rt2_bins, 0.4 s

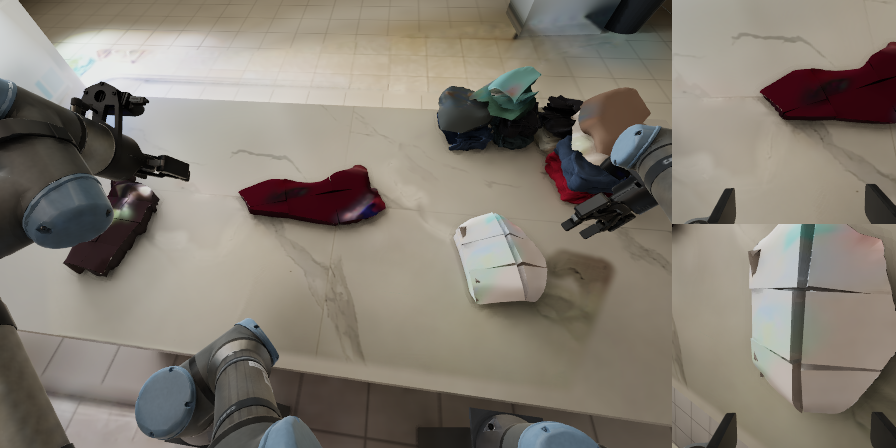R 465 -482 214, -22 52 -83, 16 -82 -55, 87. L 374 408 425, 48 -1 -88, 0 -100 1, 87. Camera 7 4 875, 54 11 -84, 13 -99 -4

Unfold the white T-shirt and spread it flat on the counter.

0 133 86 73 184 129 101 1 128 128 128 128 128 128 1
